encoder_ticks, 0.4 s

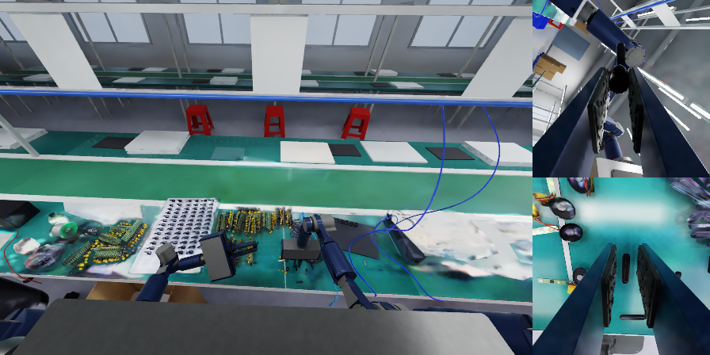R joints -73 111 90 -61 -20 79 9, 471 -132 21, 1 0 -100, 1 -100 0, 15. L joints -99 -110 65 -61 -78 99 -15, 429 52 243, 15 -95 26, 62 30 73, 14. Torso joints 636. Base. Camera 111 0 848, 75 2 -66, 3 -100 1
1217,3306,3077,1352,1819,2952,2153,15,924,799,2792,1354,1158,3177,1873,14,636,0,0,2048

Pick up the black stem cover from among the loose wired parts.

1241,3305,3090,1400,1817,2926,2162,13,924,799,2792,1354,1158,3177,1873,9,636,0,0,2048
